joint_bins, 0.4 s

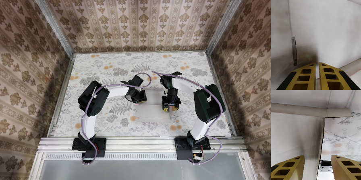R joints 25 100 66 -74 -9 20, 195 -186 70, -35 0 -94, 5 -100 -2, 39. L joints -41 116 70 -21 21 -48, 289 -31 14, 3 -51 -86, 4 -86 51, 0. Camera -169 0 946, 50 3 -86, 0 -100 -3

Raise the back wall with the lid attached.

129 128 128 128 127 127 110 128 127 127 129 128 127 0
